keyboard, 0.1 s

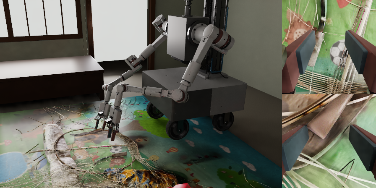R -309 942 1826, -23 87 -44, -88 1 48, 54. L -186 832 1494, -20 97 -13, -53 1 85, 40. Camera 960, 0 34 94, 100 0 0

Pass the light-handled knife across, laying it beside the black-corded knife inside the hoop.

R> a1 w1 e1 L> z2
